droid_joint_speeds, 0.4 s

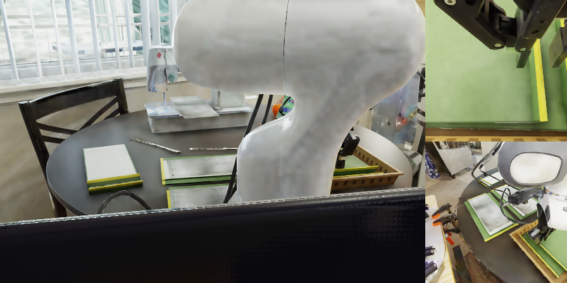R joints -25 28 -8 -128 10 155 47, 448 -303 48, 0 0 -100, -100 -5 0, 27. Camera -407 143 433, 93 -14 -34, -15 -99 0

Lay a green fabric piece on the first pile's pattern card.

[0.00, 0.01, 0.00, 0.00, 0.00, 0.01, 0.00, 0.69]
